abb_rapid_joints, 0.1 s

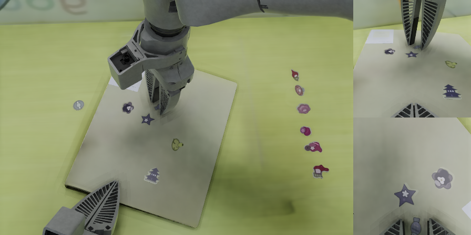R joints 22 -7 -113 -73 24 -30 60, 533 57 35, 5 7 -100, 86 50 7, 24. L joints 128 12 -5 -137 -3 12 -19, 362 147 28, 83 -37 -42, -41 -91 0, 0. Camera 34 55 817, 51 -3 -86, -6 -100 0
T_ROB_R: MoveAbsJ [21.8,-7.2,-113.1,-73.3,24.5,-30.5,59.5], vmax, fine, tool0;
T_ROB_R: g_MoveTo 24.4;
T_ROB_L: MoveAbsJ [128.5,11.8,-4.9,-136.8,-2.8,11.9,-18.6], vmax, fine, tool0;
T_ROB_L: g_MoveTo 0.0;

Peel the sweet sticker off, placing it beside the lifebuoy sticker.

T_ROB_R: MoveAbsJ [21.5,-7.1,-113.4,-73.3,24.3,-30.3,59.2], vmax, fine, tool0;
T_ROB_R: g_MoveTo 24.3;
